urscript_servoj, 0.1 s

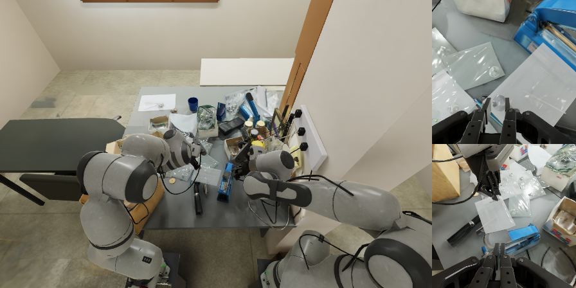R joints 57 -30 -34 -162 14 168 -46, 417 -73 255, 35 49 -80, 81 -58 0, 5. L joints -11 11 -5 -135 -33 155 70, 525 133 109, 11 -31 -94, -84 -53 7, 25. Camera -127 -9 1127, 63 3 -77, 6 -100 0
servoj([0.9979, -0.5230, -0.5925, -2.8359, 0.2454, 2.9380, -0.8017]) # right
rq_move(241) # right
servoj([-0.1950, 0.1960, -0.0856, -2.3634, -0.5831, 2.6973, 1.2213]) # left
rq_move(183) # left

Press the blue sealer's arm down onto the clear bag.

servoj([1.0702, -0.4985, -0.6553, -2.8126, 0.2655, 2.9452, -0.8517]) # right
rq_move(242) # right
servoj([-0.2004, 0.1780, -0.0889, -2.3883, -0.5895, 2.7062, 1.2097]) # left
rq_move(255) # left
